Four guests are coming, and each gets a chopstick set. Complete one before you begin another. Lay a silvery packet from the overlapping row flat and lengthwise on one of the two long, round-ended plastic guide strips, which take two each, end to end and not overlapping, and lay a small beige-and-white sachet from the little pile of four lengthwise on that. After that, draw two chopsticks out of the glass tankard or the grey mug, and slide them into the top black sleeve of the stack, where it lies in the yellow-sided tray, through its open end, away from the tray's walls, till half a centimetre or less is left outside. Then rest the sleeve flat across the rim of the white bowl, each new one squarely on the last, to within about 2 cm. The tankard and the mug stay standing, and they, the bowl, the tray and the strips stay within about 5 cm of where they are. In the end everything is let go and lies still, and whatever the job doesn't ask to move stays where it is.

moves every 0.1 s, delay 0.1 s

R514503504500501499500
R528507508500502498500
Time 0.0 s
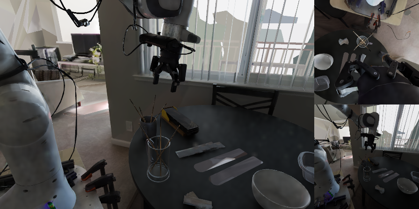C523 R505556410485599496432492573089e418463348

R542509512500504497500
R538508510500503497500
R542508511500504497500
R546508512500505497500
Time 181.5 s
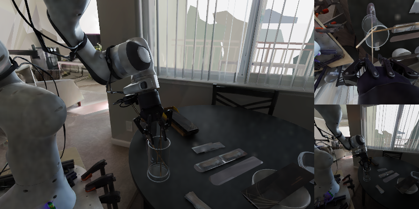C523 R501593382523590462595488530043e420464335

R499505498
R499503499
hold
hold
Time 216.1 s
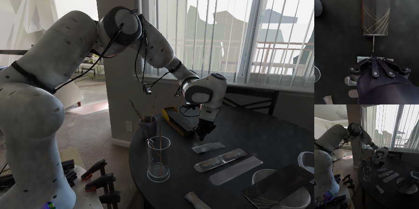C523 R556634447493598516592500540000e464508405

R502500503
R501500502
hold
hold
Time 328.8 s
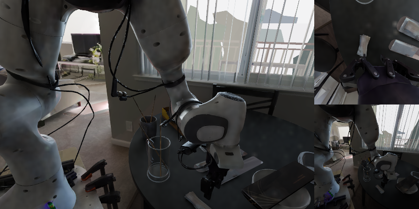C523 R545631362498600500572502569060e469480350

R478495493500503497500
R482501500
R486506504
R489508505
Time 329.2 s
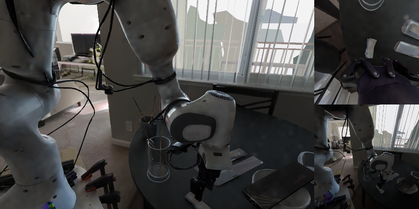C523 R537629360498600500575502567060e464477350

R492507504
R497504502
R501505500
R504506500500502497500
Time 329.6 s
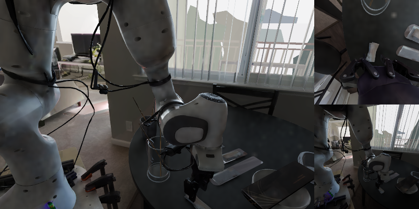C523 R533631361498600500574502567060e463477351

R505509500500502497500
R506511500
R506511501
R507510501
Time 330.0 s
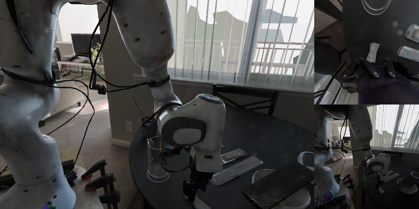C523 R533632360499600500574501567060e463477351

R507509501
R507507501
R508507501
R506506500
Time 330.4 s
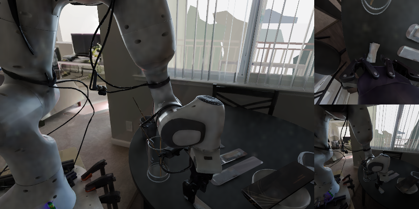C523 R533633361499600500574501567060e464477351

R505505500
R505503500
R504501500
R503499500
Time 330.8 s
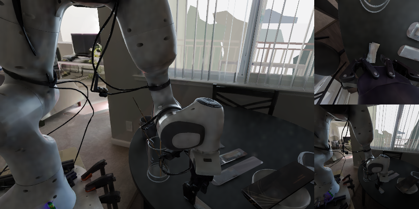C523 R534634361501600500575500566060e466478351

hold
hold
hold
hold
